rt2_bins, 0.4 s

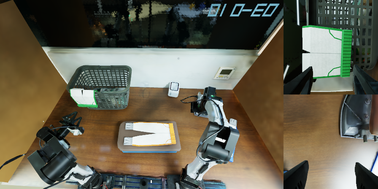R 398 -388 142, 37 -7 -93, -18 -98 1, 69. L 323 401 200, 92 -40 -3, -4 -1 -100, 58. Camera -63 -19 862, 65 2 -76, 1 -100 -2

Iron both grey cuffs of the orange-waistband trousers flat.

0 157 92 127 128 127 120 87 128 128 128 128 128 128 115
